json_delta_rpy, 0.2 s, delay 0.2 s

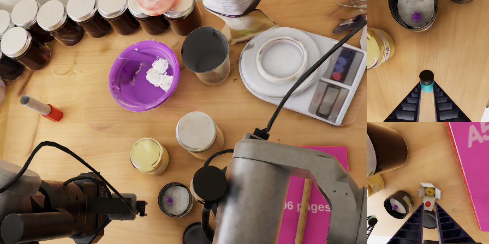R 208 -73 50, 11 28 -95, -35 -89 -30, 22. L 180 145 45, 8 -11 -99, -99 -7 -7, 22. Camera 163 -205 740, 26 30 -92, 9 -95 -28

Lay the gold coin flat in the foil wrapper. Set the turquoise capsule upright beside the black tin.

{"right": {"position": {"x": 1.9, "y": 2.4, "z": 1.1}, "rotation": {"roll": -4.9, "pitch": 2.1, "yaw": -0.2}, "grip": 0.55}, "left": {"position": {"x": -1.9, "y": -7.7, "z": -1.0}, "rotation": {"roll": -12.2, "pitch": -1.5, "yaw": 1.1}, "grip": 0.00}}
